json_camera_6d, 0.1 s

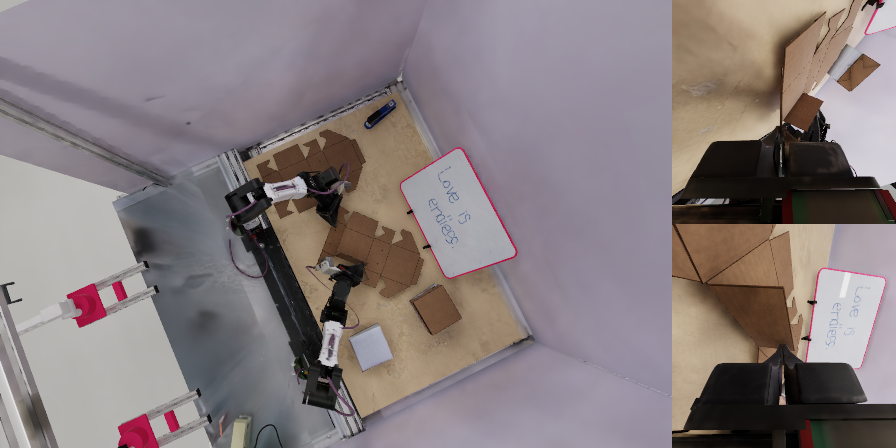R 90 152 1396, 31 -75 59, 48 -41 -78, 0. L -4 -3 1425, 53 61 59, 68 11 -72, 2. Camera 1490, 0 -9 -100
{"right": {"position": [0.090, 0.152, 1.396], "rotation": [-0.821, -0.522, -0.230, 0.478, -0.411, -0.776], "gripper": 0.000}, "left": {"position": [-0.004, -0.003, 1.425], "rotation": [0.506, -0.786, 0.355, 0.681, 0.112, -0.724], "gripper": 0.002}}

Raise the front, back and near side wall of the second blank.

{"right": {"position": [0.089, 0.153, 1.402], "rotation": [-0.829, -0.515, -0.218, 0.474, -0.440, -0.763], "gripper": 0.000}, "left": {"position": [-0.004, -0.003, 1.425], "rotation": [0.506, -0.786, 0.356, 0.681, 0.111, -0.724], "gripper": 0.000}}
